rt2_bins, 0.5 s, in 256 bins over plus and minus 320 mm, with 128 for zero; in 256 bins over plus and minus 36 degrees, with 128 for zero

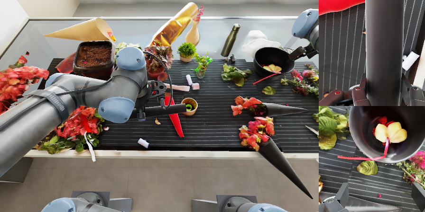R 626 -608 239, 21 -8 -97, 25 -96 14, 88. L 379 96 158, 0 0 -100, -99 -16 0, 45. Camera 74 9 744, 50 2 -86, 3 -100 -1

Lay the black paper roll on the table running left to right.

0 128 128 128 128 128 128 1 118 157 83 128 129 104 159
